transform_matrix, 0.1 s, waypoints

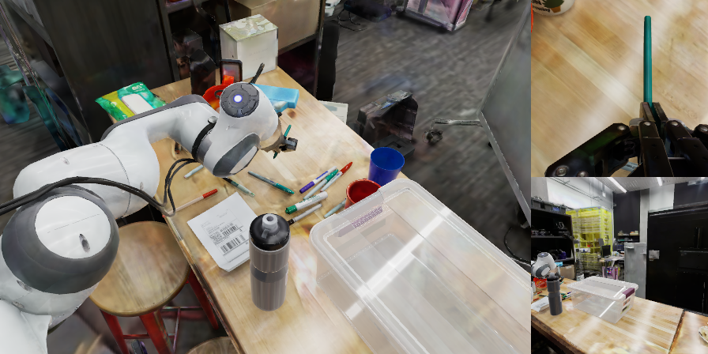R 596 596 80, 47 32 -82, 61 -79 4, 6. Camera 159 -11 772, 38 57 -73, 83 -55 0
matrix: 0.632 0.614 0.473 0.596 0.524 -0.788 0.323 0.596 0.571 0.044 -0.820 0.080; gripper: 0.006

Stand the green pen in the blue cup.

matrix: 0.518 0.697 0.497 0.576 0.678 -0.688 0.258 0.569 0.522 0.203 -0.829 0.117; gripper: 0.000
